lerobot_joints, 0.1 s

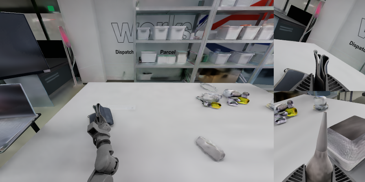R joints -121 -16 65 -130 71 -43 -27, 119 -742 179, 59 -62 -53, -75 -66 -7, 43. L joints 95 9 18 -108 -25 -22 40, 390 293 131, 90 42 -11, 42 -79 45, 18. Base. Camera -119 25 639, 86 0 -50, 0 -100 0
{"right_j1.pos": -120.7, "right_j2.pos": -15.9, "right_j3.pos": 64.6, "right_j4.pos": -130.4, "right_j5.pos": 71.2, "right_j6.pos": -43.2, "right_j7.pos": -26.6, "right_grip.pos": 36, "left_j1.pos": 94.8, "left_j2.pos": 8.6, "left_j3.pos": 18.1, "left_j4.pos": -108.3, "left_j5.pos": -24.7, "left_j6.pos": -21.8, "left_j7.pos": 40.0, "left_grip.pos": 15, "forward.pos": 0.0, "left.pos": 0.0, "turn_left.pos": 0.0}

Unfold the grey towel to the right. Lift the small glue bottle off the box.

{"right_j1.pos": -121.6, "right_j2.pos": -15.9, "right_j3.pos": 66.2, "right_j4.pos": -133.5, "right_j5.pos": 75.2, "right_j6.pos": -45.7, "right_j7.pos": -27.3, "right_grip.pos": 31, "left_j1.pos": 94.0, "left_j2.pos": 9.0, "left_j3.pos": 19.1, "left_j4.pos": -109.3, "left_j5.pos": -20.3, "left_j6.pos": -17.5, "left_j7.pos": 43.2, "left_grip.pos": 11, "forward.pos": -0.1, "left.pos": -0.2, "turn_left.pos": 0.0}
